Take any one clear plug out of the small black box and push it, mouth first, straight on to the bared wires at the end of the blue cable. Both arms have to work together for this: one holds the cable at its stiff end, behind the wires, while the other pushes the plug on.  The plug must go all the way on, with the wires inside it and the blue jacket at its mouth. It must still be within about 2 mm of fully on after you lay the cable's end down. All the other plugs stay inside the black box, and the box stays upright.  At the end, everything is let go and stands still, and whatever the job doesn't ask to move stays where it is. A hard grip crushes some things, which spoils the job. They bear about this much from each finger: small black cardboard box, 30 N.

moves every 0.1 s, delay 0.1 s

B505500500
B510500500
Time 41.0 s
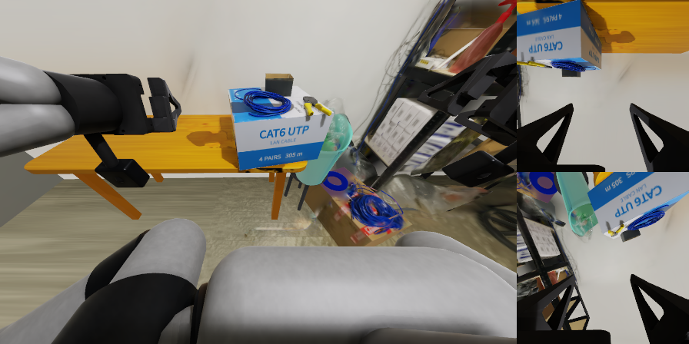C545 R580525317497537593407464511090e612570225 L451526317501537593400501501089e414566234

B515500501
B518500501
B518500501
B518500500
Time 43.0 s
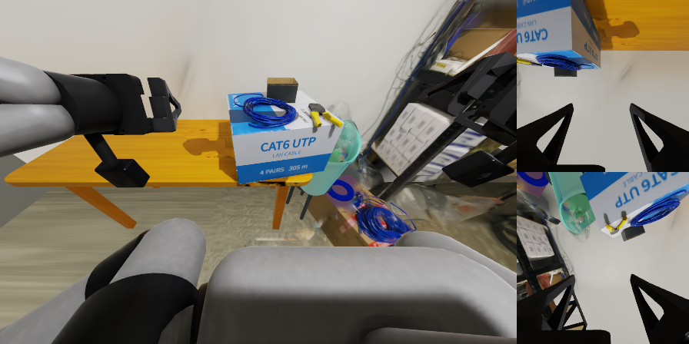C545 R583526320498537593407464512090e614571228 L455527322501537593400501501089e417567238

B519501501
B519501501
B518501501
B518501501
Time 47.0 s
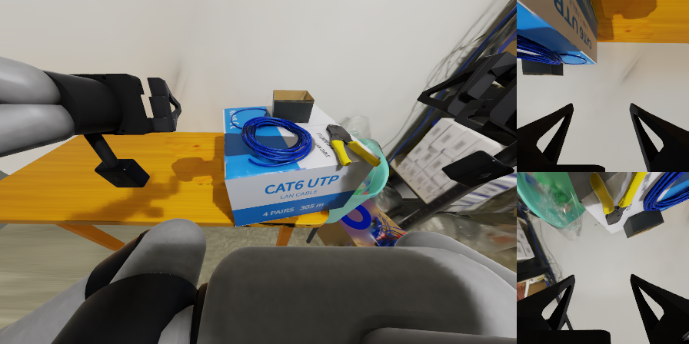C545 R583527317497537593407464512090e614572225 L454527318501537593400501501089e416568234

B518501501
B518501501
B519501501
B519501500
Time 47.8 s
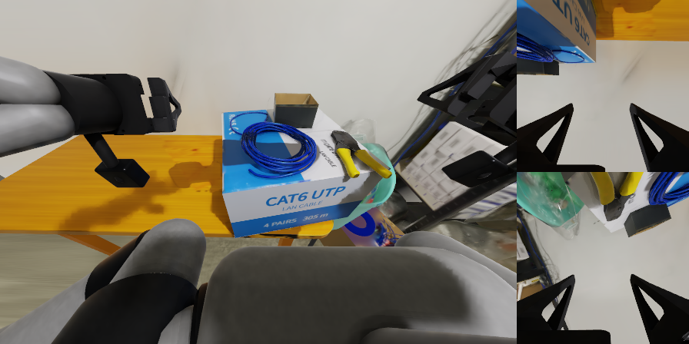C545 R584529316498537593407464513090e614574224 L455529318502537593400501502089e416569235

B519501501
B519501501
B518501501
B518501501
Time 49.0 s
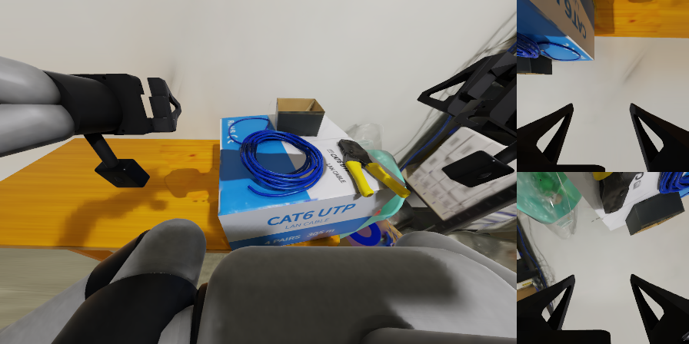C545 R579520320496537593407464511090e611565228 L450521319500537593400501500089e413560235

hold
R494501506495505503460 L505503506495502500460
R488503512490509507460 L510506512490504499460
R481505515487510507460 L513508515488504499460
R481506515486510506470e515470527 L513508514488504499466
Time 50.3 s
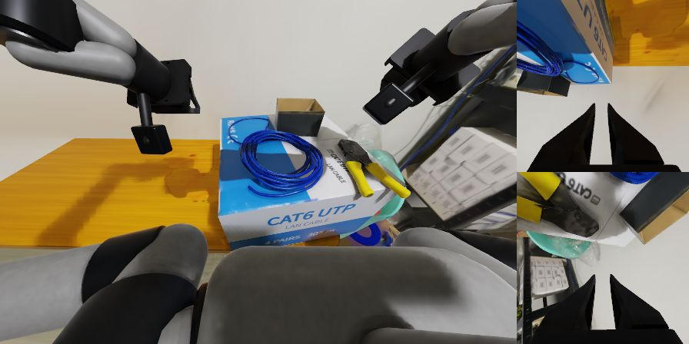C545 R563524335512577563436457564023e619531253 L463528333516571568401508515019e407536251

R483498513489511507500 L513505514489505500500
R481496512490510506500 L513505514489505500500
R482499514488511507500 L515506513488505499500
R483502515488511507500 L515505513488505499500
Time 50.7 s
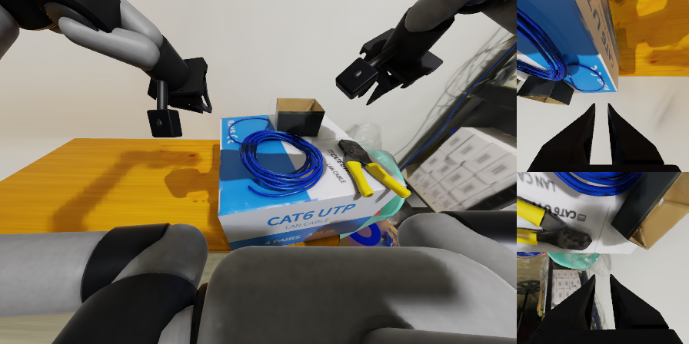C545 R557524341512588546453464581023e615514262 L467530339520581555402512518019e409526260

R482502515488510507500 L515505513489506500500
R483502516488511507500 L515505513489506500500
R483503516488512507500e473464516 L516506514488505499500
R482504516487511507500e471465514 L516507515488505499500
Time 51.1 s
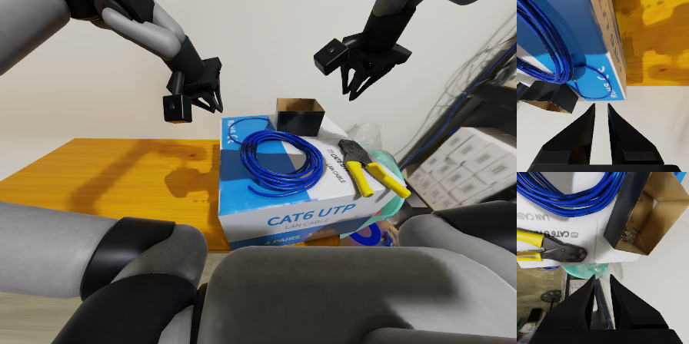C545 R550525346507596528470476592023e606501271 L472533345525589539404517523019e414516269

R480502518489511507500 L517508516489505499500
R476502521490511507500 L519510517489505500500
R477512522488511507500e465481522 L519513518489505500500
R481517520489510506500e467484520 L518514516490504500500
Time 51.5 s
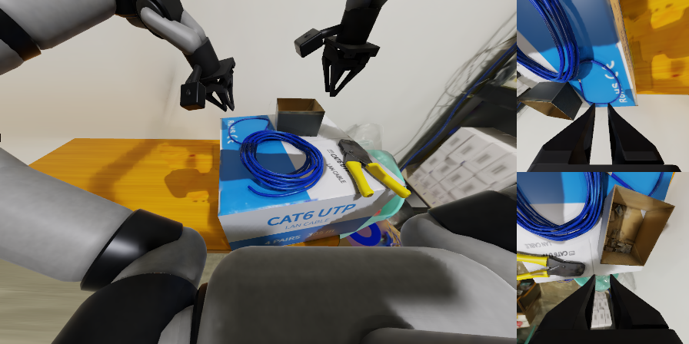C545 R542526354498599510487489599023e594491278 L479535352528593524406522526019e422507279

R483510516493507503500 L515512513491503499500
R488501509497503502500 L509507507495502499500
R492504508497503502500 L507506506496502500500
R492507508495504503500e485495508 L508505507496502499500
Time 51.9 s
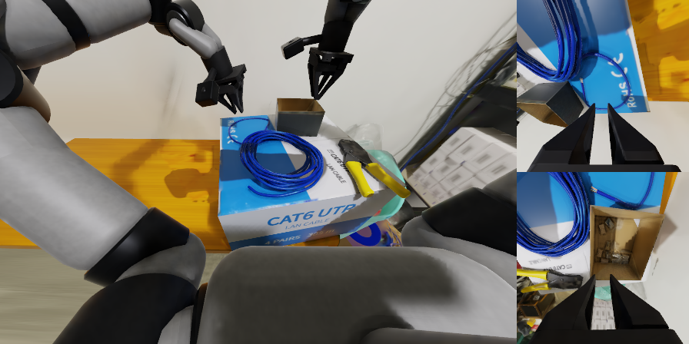C545 R536530359494600502496498600023e585487284 L483538357529595514407524527019e431504288

R492507509496504502500e482493507 L509506507496502500500
R493505508498503501500 L507507505496502500500
R493499507499502501500 L505505504497501499500
R494500506498502501500 L505504504497501499500
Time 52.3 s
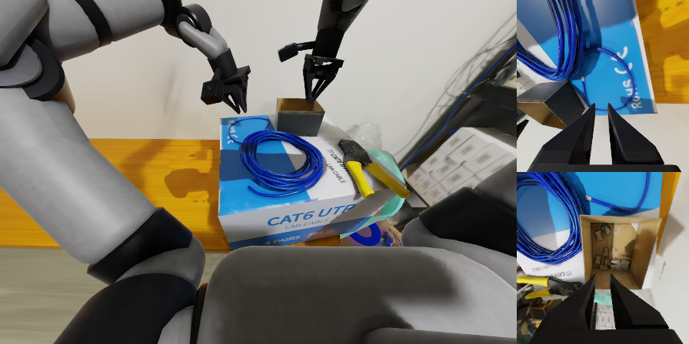C545 R533532362491599497501504600023e580486287 L486540360529595509407526528019e436503292

R495503505497502501500 L504504504497501499500
R496506505497502502500 L505504504
R497505504497502502500 L505504503497501499500
R499503503e494498502 L503503501
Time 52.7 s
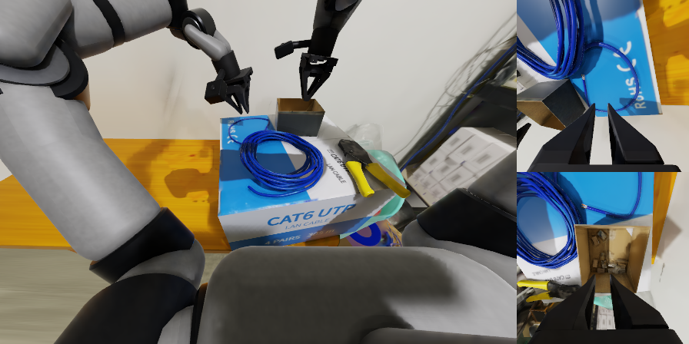C545 R531532364488599495503505600023e577487289 L487541361530595506408527528019e439503294

R500502501e495497500 L501502500
hold
hold
hold
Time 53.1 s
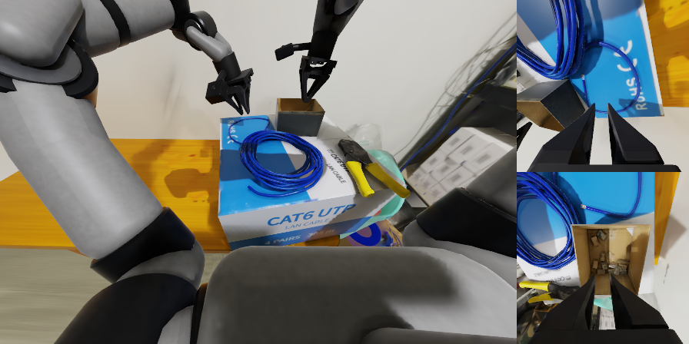C545 R531533364487599492504508600023e576486289 L487541362530595505408528528019e440503295

hold
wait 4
R499510499499501500500
R498518498
R498522497498502499500
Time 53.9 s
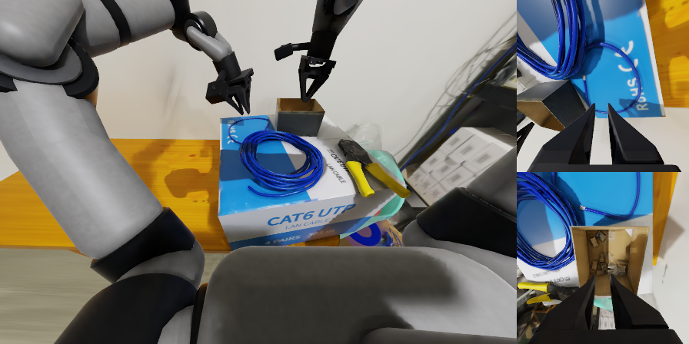C545 R530534365488599494504507600023e576487289 L487541361531595504408528528019e440503295

R498516497
R499511498
R498511497498500500500
R499513497
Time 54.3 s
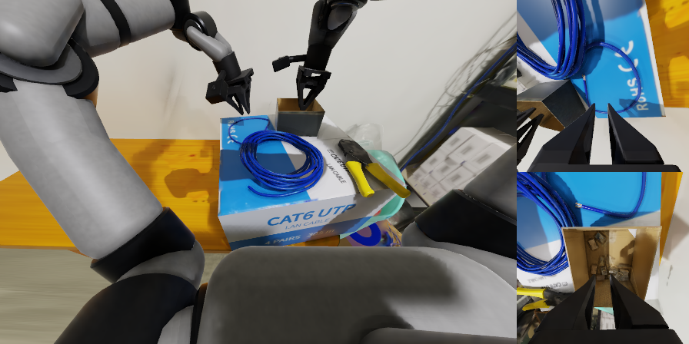C545 R530539364488599493506508600023e576488290 L487541361531595504408528528019e440503295

R499512498
R499511497498501500500
R499510497
R499510497
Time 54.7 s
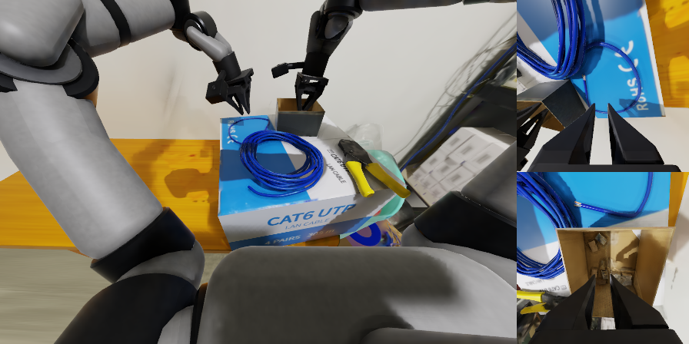C545 R529543364488599491506510599023e577489291 L487541361531595504408528528019e440503295

R498509497
R499506498
R500503499
R500503499
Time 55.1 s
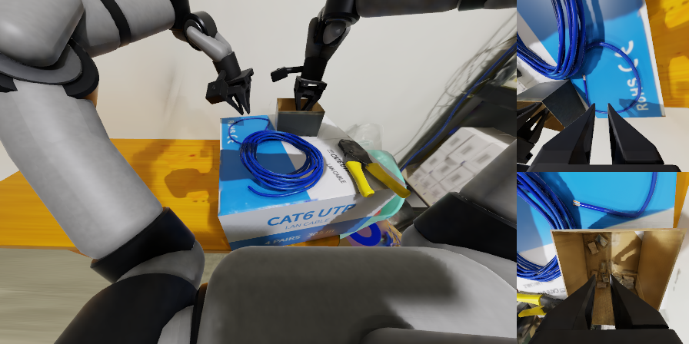C545 R529545364488599490506510599023e577489291 L487541361531595504408528528019e440503295

R500502499
R500502499
R500502499
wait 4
R500508499
R500516499
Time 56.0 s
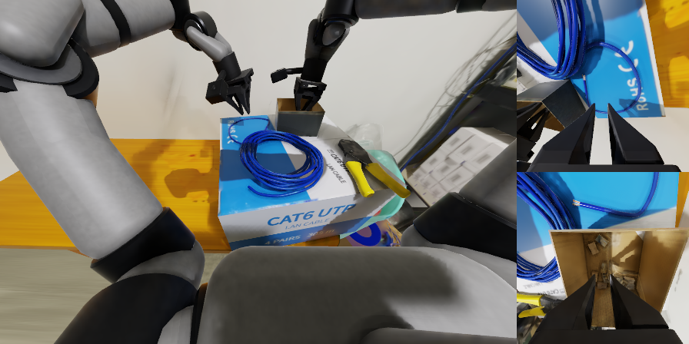C545 R529546363488599490506511599023e577490292 L487541361531595504408528528019e440503295

R500519499
R500516500
R500510501
R500507501e506510504
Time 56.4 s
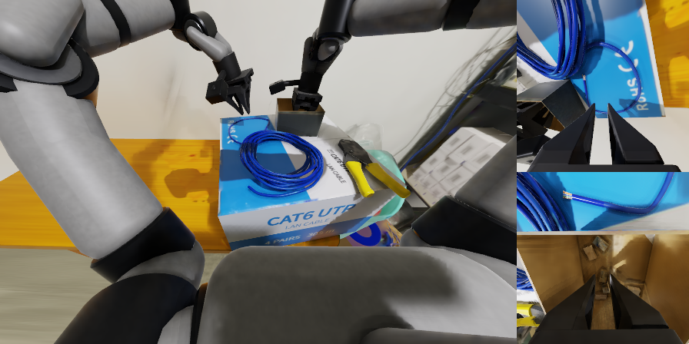C545 R529553363489599490506511599023e578492293 L487541361531595504408528528019e440503295

R500505500e506510503
R502503501
R503500502
R503500502
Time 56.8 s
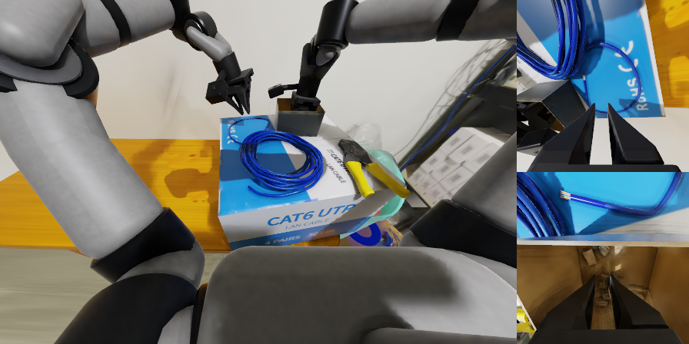C545 R528555363488599489506511599023e579494294 L487541361531595504408528528019e440503295

R503500501500502501485
R503500502500502501485
R502499501500501501494
hold
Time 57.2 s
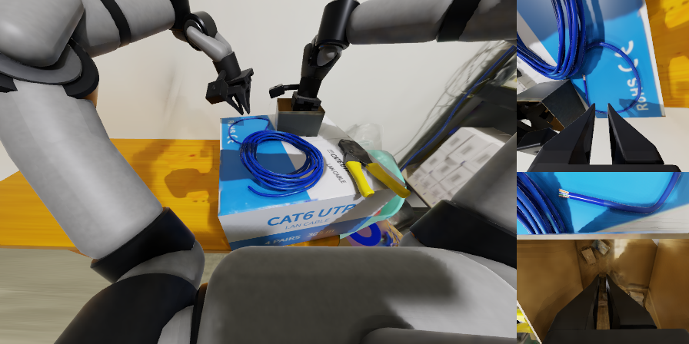C545 R528555363488599489507512599011e579495294 L487541361531595504408528528019e440503295

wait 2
R500485501
R500470500501499502500
R499459502502499503500
R500458503503499503500
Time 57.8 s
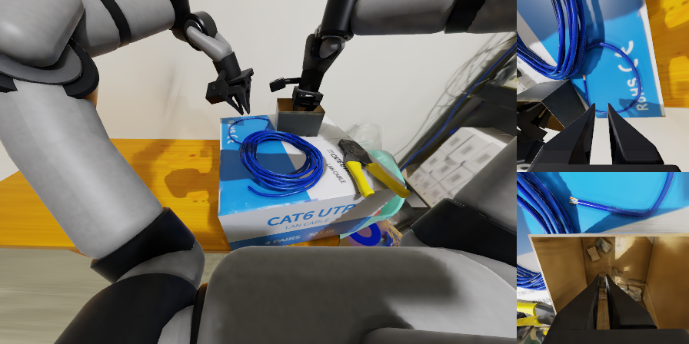C545 R528549362485598489506512599011e579493293 L487541361531595504408528528019e440503295

R501460502503500502500
R502462501502500502500
R501461502505498506500
R500463502507497510500
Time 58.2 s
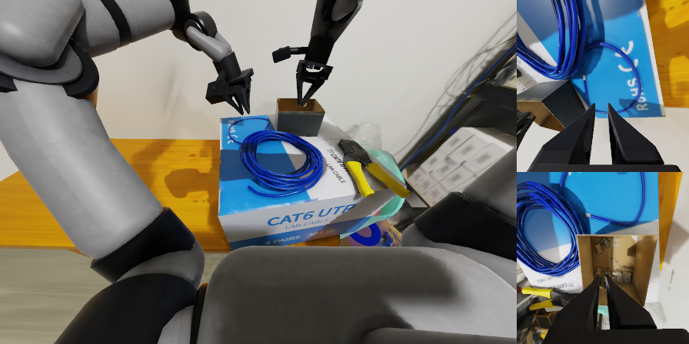C545 R528534363481598492504509599011e579489290 L487541361531595504408528528019e440503295

R500472501508496514500
R498481501510495516500
R499487501510495517500
R500493499508495516500e527515490
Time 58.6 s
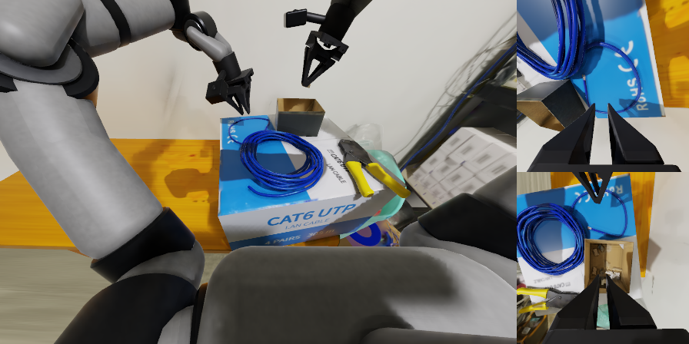C545 R528523364463593502498497600011e587492286 L487541361531595504408528528019e440503295

R499492499507496514500e521512491 L514506499
R500491500506497511500 L526510498500501500500
R500493500505497510500 L529513497
R498497498503497507500 L519510499
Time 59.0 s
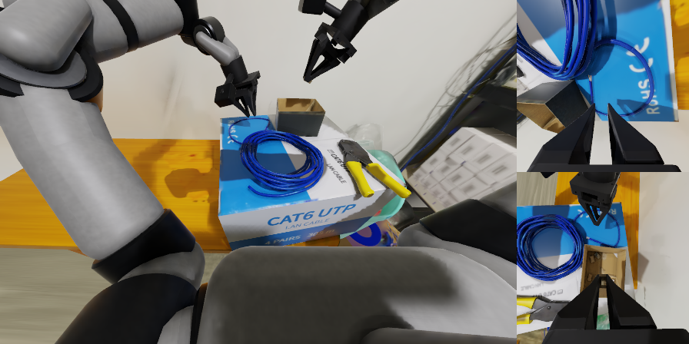C545 R528519364447584508495487599011e596497283 L493544361532595504409529528019e441504296

R498497499503498505500 L513511499500501502500
R497496499504498505500 L511512499
R497496498503498505500 L510513499
R499497499502498504500 L507511499
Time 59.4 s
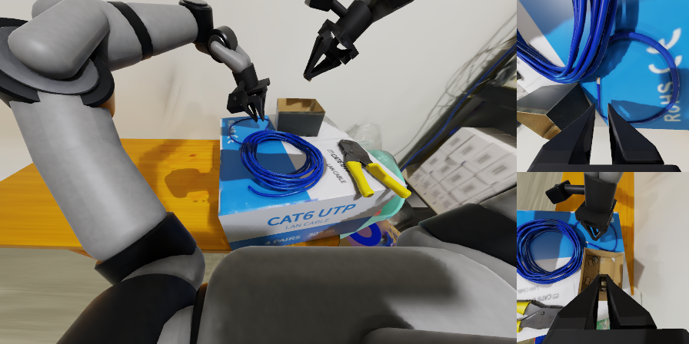C545 R528518364440579510493482598011e599500282 L499547361531595503409528529019e442506298

R498497499502498503500 L506508499
R497497499502498503500 L506506499
R497497499502499503500 L506506499
R498498499502499503500 L506507499
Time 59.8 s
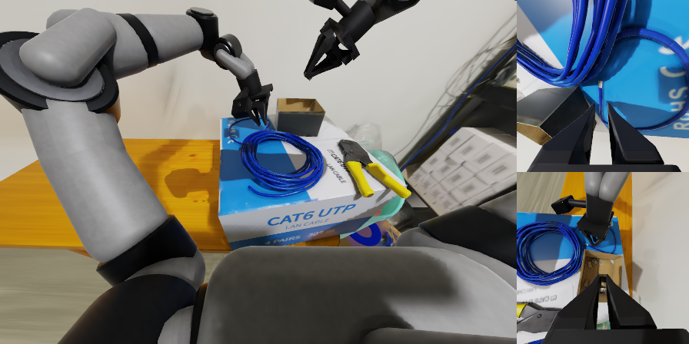C545 R528517364436576511493480598011e600502282 L501550361530595503408528528019e442508298

R498497498502498503500 L507507499501501500500
R498498499502499502500 L505505499
R498499499 L503502499
R497499498
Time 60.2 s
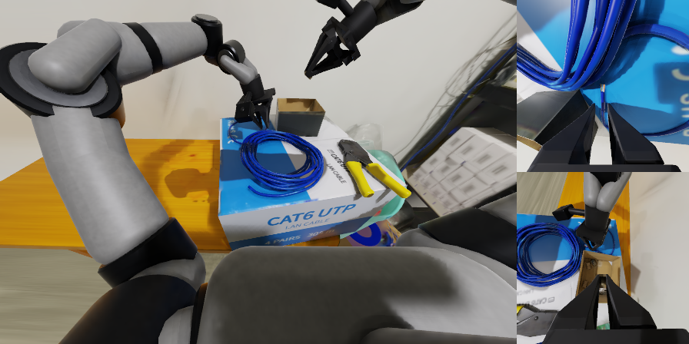C545 R528517364434574512493478597011e601504282 L502553361530595503409528529019e441510299

R498499498
R498499499
hold
hold
hold
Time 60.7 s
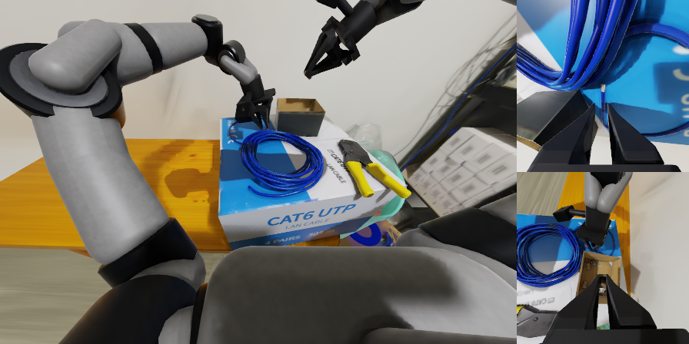C545 R528517364434574512493478597011e602504282 L503553361530595504409528529019e441510299

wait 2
L500504500
L500508501
L501509500
L500509500
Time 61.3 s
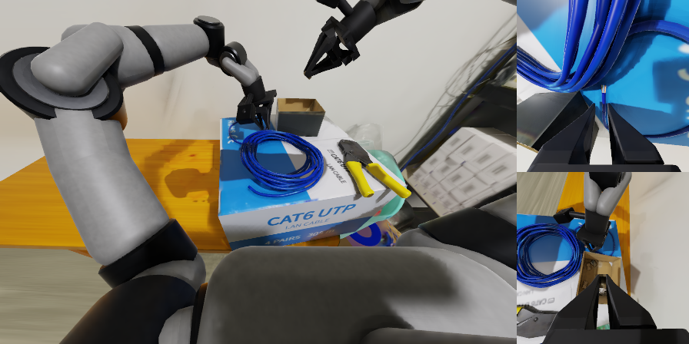C545 R527517364434574512492478597011e602504282 L503554361530595504409527530019e441511299

L501505500
L500506500e502496500
L499505500e502496500
L498503499
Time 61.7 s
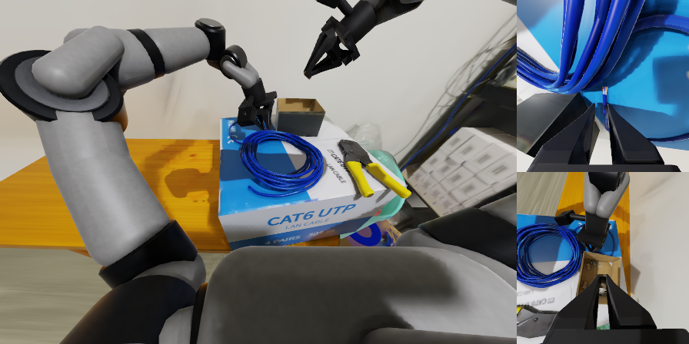C545 R527517364434574512492477597011e602504282 L504555361532595505409529530019e441511299

L498503500499500501486
L498503500499500501486
L498503500
L498502500
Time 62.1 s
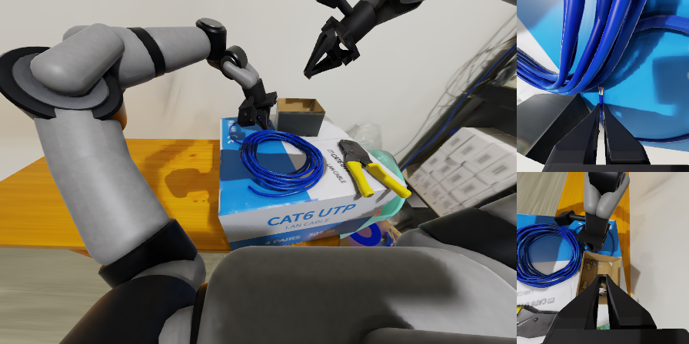C545 R527517364434574512492477597011e602504282 L504555361531595504409529530005e441511299

L498502501
L498502501
R498499496501499503500 L500486500496498496506
R496498492503498505500 L500471499492495492500
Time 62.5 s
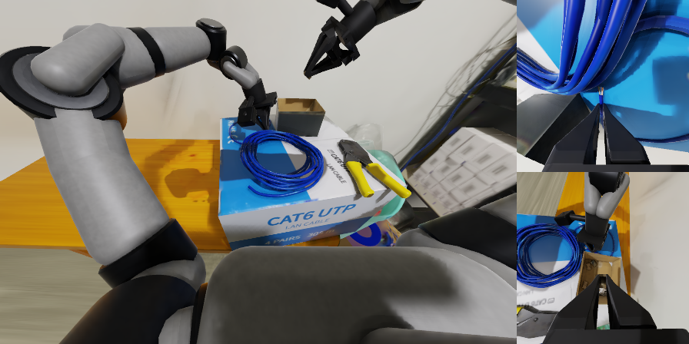C545 R527516363433574512492477597011e602504281 L504555361532595502409530529005e442510299

R497499493503498505500 L501466500494495492500
R498499493503499507500 L506462499494496490500
R496498491503499508500 L506465497491495487500
R496498489504498509500 L503475497490493486500e500492497
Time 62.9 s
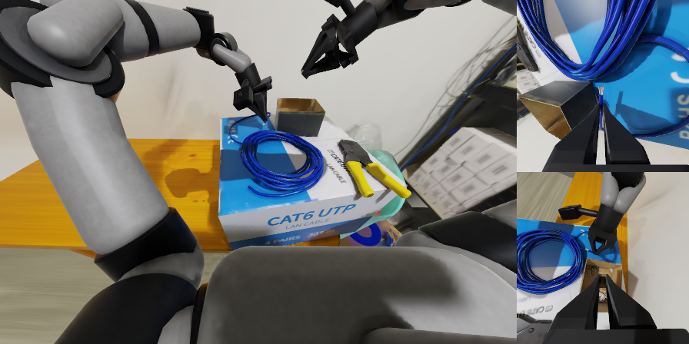C545 R524515360427567513491471595011e605508279 L503545360543590493411543516005e445503298

R497498490504498509500 L505482495490493485500e492501497
R497499490503498508500 L502490494489493486500
R496498490504498508500 L497494496488492487500
R495497489504498509500 L499490495489493486500
